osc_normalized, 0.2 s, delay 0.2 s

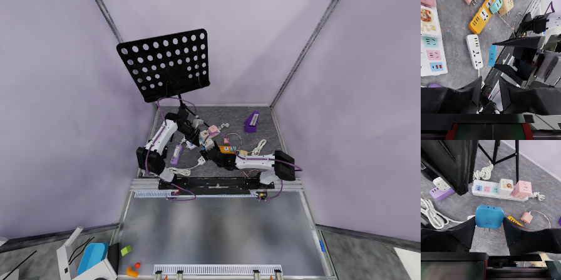R 202 59 160, 75 51 -43, 60 -79 12, 68. L 224 125 217, -11 -67 -73, -65 -51 57, 40. Camera -151 35 941, 48 0 -88, 0 -100 -1

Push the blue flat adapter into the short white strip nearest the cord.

[-0.012, -0.017, -0.007, -0.003, -0.012, 0.016, -0.14, -0.020, -0.018, -0.019, -0.001, 0.005, -0.022, 0.10]
